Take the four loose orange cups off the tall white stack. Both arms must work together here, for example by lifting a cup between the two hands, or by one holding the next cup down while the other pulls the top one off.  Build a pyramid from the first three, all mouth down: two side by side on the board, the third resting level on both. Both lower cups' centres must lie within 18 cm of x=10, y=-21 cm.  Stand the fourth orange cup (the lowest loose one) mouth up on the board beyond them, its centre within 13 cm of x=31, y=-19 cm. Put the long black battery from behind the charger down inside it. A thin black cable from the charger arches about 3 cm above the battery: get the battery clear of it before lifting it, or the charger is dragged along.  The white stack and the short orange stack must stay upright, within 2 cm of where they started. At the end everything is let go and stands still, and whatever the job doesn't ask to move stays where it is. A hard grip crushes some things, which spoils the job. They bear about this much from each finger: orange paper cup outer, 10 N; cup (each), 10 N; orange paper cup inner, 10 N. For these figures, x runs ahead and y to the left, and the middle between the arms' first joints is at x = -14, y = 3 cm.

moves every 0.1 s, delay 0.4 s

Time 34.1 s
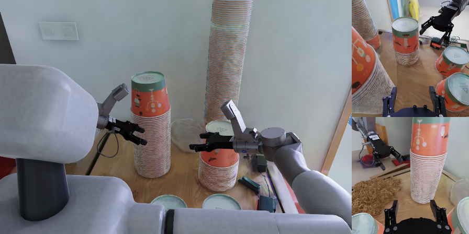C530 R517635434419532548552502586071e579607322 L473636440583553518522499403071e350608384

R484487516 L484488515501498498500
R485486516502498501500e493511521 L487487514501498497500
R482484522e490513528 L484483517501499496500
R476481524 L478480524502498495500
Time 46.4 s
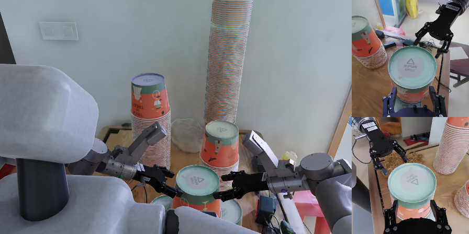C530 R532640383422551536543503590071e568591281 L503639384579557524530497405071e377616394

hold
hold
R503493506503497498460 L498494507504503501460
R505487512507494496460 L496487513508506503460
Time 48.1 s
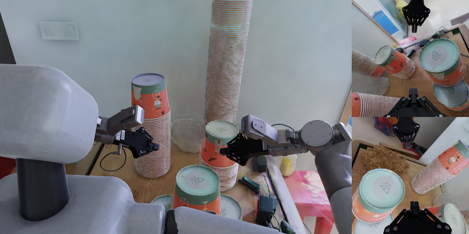C530 R533622401422547541512447584000e575597294 L488621404581551529498552415000e354597386

R486489510517494494500e502498506 L473491512517505503500
R485491510516494494500 L473492511517505504500
R484491509516494494500 L473492511517505504500
R485490510517494494500 L474492512517504504500e480509476
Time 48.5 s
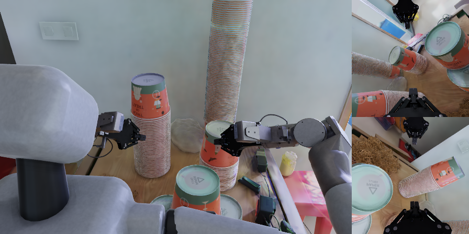C530 R529617406422543546499427568000e576599297 L478616409582546534488572432000e342593377

R485491510517494493500 L474493512517504504500e483510478
R485491512516494493500 L477494511516505504500
R485491512516494493500 L477495513516505505500
R486492513516494492500 L478494516516504506500
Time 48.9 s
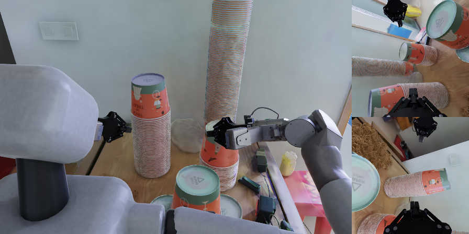C530 R524613411422538550487413547000e577599300 L467612414583540540479587455000e333592366

R487493513516494492500 L479494517516504506500
R487493514516494492500 L482495517516505506500
R489494515515494491500 L483496517516505506500
R489494516515493491500 L484497518515505507500
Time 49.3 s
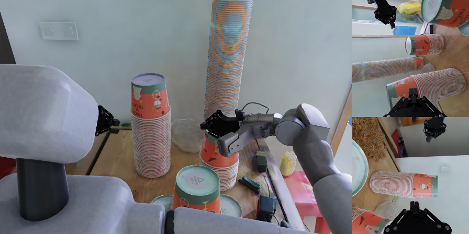C530 R519609416423535553474406523000e578601304 L458609419583535543470594481000e327595358

R489494518515493491500 L485497519515505507500
R489496519515493491500 L487497520515506507500
R489496519515493491500 L489498520515506508500
R490496519514493490500 L492499521515506508500
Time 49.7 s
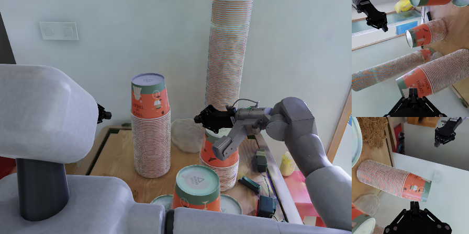C530 R515607422422532554460408498000e579603311 L450606426583532545461592507000e325596355

R491496520514492490500 L494500520514507508500e505504512
R491497521514492491500 L495501521513507509500e507504514
R491498522514492491500 L496501522513508508500
R492500523513491490500 L499501523514508508500
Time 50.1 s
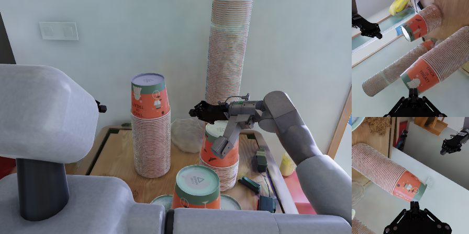C530 R511605430422532554449418474000e579605320 L445605434584531545453582532000e326596355

R492500524513491490500 L500503524513508509500
R493500524513491490500 L502503523512509509500
R493500524513490490500 L502503525513509509500
R493500525512490491500 L503504525513509508500
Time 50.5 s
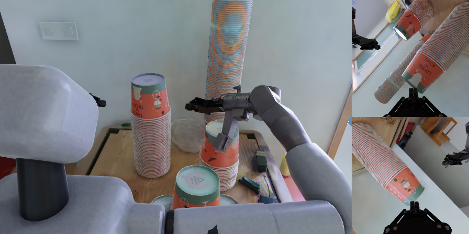C530 R509605439421533551442434452000e577606332 L443604443585532542448566554000e329596361

R493501525512490491500 L504505524512510508500
R493502525513490491500 L504506524512510509500
R494502525513490491500 L504505524513509508500
R494503524513490491500 L504504524513509507500e521498519
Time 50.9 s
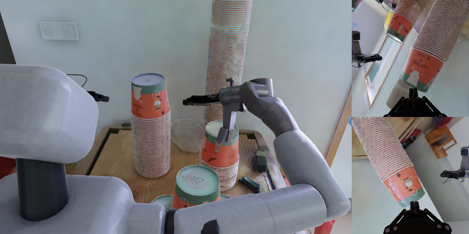C530 R507606449419536546441455433000e574606345 L444605452586535538449545573000e335595369

R494503524513490491500 L504506523513509508500
R493505523513490491500 L505505523513509507500
R493505522513491491500 L505506522514510507500
R494506521514491491500 L505508522514509507500
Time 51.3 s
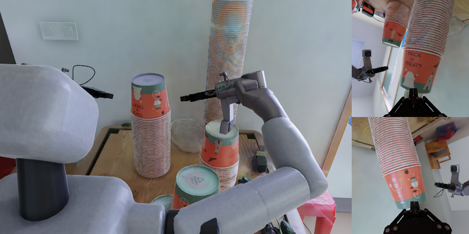C530 R505607459418539541448477418000e568604356 L445607462586539532457523587000e343592377

R494507521514490492500 L505509521514509507500
R493510519514491493500 L505511518514509506500
R493511516513492493500 L505512516513507505500
R496509509508495495500e489492509 L503511510508504503500
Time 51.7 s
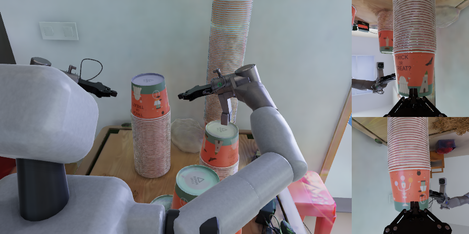C530 R503609468417542538459501409000e560601366 L447609471586542528469499595000e352591384

R496508507506496497500e493492505 L503509506506504503500
R498508506507496496500 L503510506507504503500
R497508506506497496500 L504509505507504502500
R497506505505497497500 L503509504505503502500
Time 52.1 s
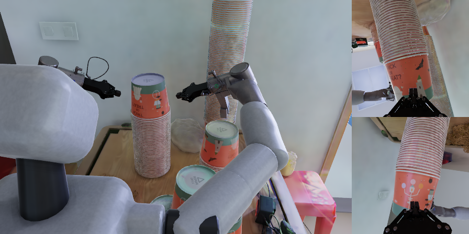C530 R501612474417543535472522407000e553599373 L449612478586543527482478596000e360591388

R498505503504498498500 L502507503503502502500
R498505503503498498500 L502506502503502501500
R497506502504498498500 L502506503504502501500
R497506503504498498500 L503507503504502502500
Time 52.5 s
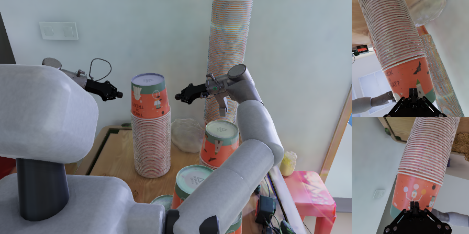C530 R500615477417543535478532408000e551598375 L450615480586543526488467594000e363592390

R497506502504497498500e495495503 L503507503504502502500
R498504502502498498500e496493502 L502505502
R500503501 L500503501
hold
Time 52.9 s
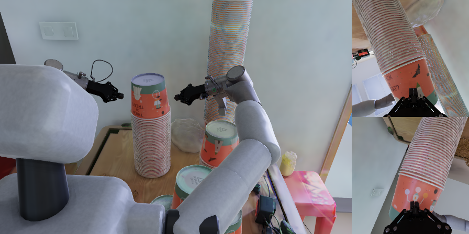C530 R499616478417543536481538410000e549598376 L450617481586543526491462592000e364592390

hold
hold
hold
hold
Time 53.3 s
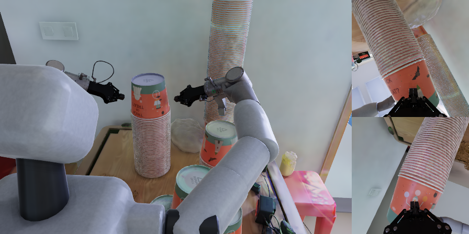C530 R499618478417544535483541410000e548597377 L451618482586544526493459591000e366593391

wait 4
R493500503 L507501501
R488500505 L513501503
R488500505 L513501502
R491500504 L509500502
R493501503 L507500502
R493501503 L507500502499499499500
R494501502 L506500502
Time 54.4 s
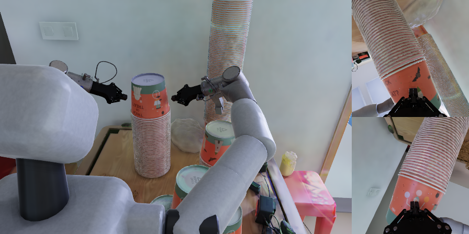C530 R496618480417544535484541410000e547597378 L454618482586544526494459591000e368593392

R495501502 L506499501
R496501502 L506498501
R495501502 L506498501
R496501502e500494500 L504499501
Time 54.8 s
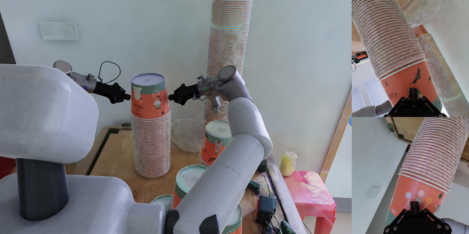C530 R493617481417544535484541410000e545597379 L457619483586544526493460591000e370593393

R497501501e500495499 L503499500
R498502500 L503499499
R497501499 L503499499
R497501499 L503499499
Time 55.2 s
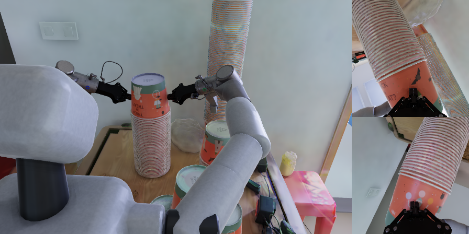C530 R491617481417543535483541410000e544596379 L459618483586544526492460591000e372593393

R497501499 L503499498
R497501499 L503499498
R498501499 L503499498
R498501499 L503499498
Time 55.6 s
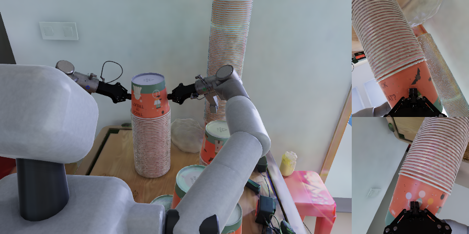C530 R491617482417544535483541410000e544595379 L459618484586544527492460591000e372593393

R497495499500500501500 L503493498
R497488499500500502500 L504486498500501498500
R497480500501500504500 L504477499501500495500
R497475500502500505500 L504474499501500494500
R496471499501500506500 L503470498501500494500
R496468499501500506500 L503467498501500494500
R496464499502500507500 L503462497501501493500
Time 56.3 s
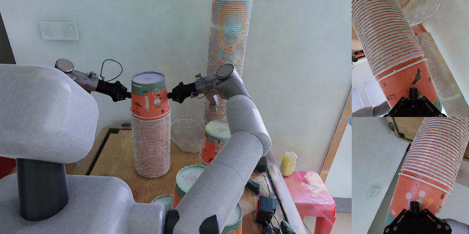C530 R491615482417543536482541410000e544594379 L459616484587542527491460591000e372592393

R495461498502499508500 L502460497500500493500
R496457497502499508500 L504456496501500492500
R498454496502500508500 L506452494502500491500
R498457492502500508500 L506456492501500491500
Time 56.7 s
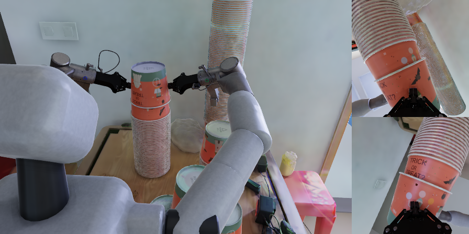C530 R492603482414535538478540411000e544592379 L459604484590535528487460591000e372590392

R500462489502499508500 L508461488501501492500
R499479492501499504500 L507478490501501496500
R497493496 L504491494
R495500498 L503498497
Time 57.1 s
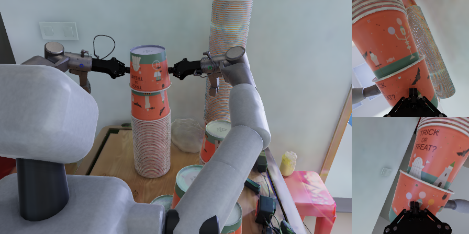C530 R492587481411524539472540412000e544589378 L460587483592524529481461590000e371587392

R496500498 L503498497
R496500498 L503498497
R496500498 L503498497
R496501498 L503498497
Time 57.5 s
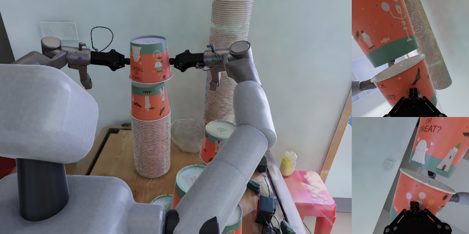C530 R493579479410519540470539413000e546588376 L461580481594519530479462590000e369586391

R496501498 L503498497
R501498488498500502500 L509496487498501498500
R507495477496500504500 L515493477496501496500
R512493468495500505500 L520492466494502496500
R513492467494501506500 L521492464493502495500
R511493470494500505500 L519492468494502496500
R510495471491500505500 L518496469490502496500
R511496469488501507500 L518497468486501495500
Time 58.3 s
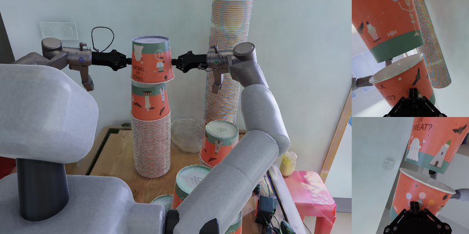C530 R496578474410517540467534412000e553589371 L464579477594517530477467591000e365586389

R511496470486501507500 L517498468485501495500
R509498472486501506500 L516499470485502495500
R506499475486501506500 L513500474485501496500
R505501478486500507500 L511502476485501496500
